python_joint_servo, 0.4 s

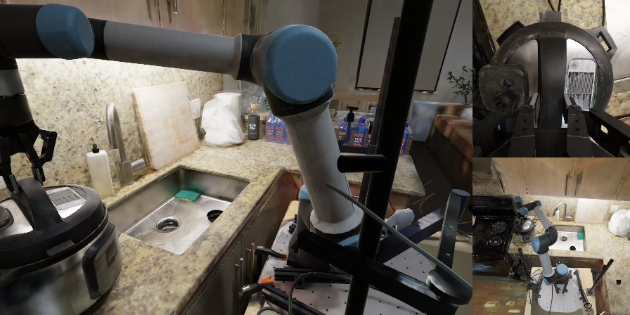R joints -152 -68 61 -83 -90 45, 514 419 447, 0 -1 -100, -30 -95 1, 28. Camera -6 681 661, 33 -87 -37, -93 -36 0
arm.servo_j([-2.661, -1.183, 1.066, -1.452, -1.573, 0.790])
arm.gripper.move(0.028)

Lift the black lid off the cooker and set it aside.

arm.servo_j([-2.674, -1.231, 1.018, -1.353, -1.569, 0.770])
arm.gripper.move(0.000)
